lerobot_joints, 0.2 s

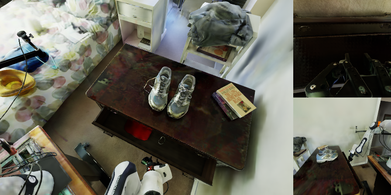R joints -84 68 30 -117 -41 176 -45, 442 -308 -195, 38 22 -90, -29 95 11, 35. Camera 378 -298 709, 35 30 -89, 66 -75 1
{"j1.pos": -84.1, "j2.pos": 68.4, "j3.pos": 30.2, "j4.pos": -116.6, "j5.pos": -41.2, "j6.pos": 175.8, "j7.pos": -44.6, "grip.pos": 39}

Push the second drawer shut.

{"j1.pos": -80.0, "j2.pos": 73.5, "j3.pos": 32.1, "j4.pos": -110.9, "j5.pos": -39.7, "j6.pos": 178.2, "j7.pos": -43.3, "grip.pos": 40}
